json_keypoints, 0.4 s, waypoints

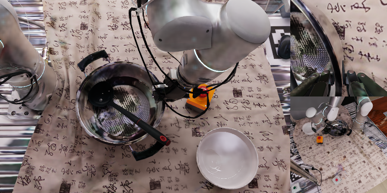R 409 -63 67, -33 -1 -95, 94 3 -33, 11. Camera 361 -347 832, 0 36 -93, 100 0 0
{"arm": {"points": [448.6, -62.2, 180.6, 394.6, -63.9, 72.4, 424.3, -62.8, 62.1]}}

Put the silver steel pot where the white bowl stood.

{"arm": {"points": [449.1, -62.4, 221.3, 400.4, -63.9, 111.2, 419.3, -63.2, 104.6]}}
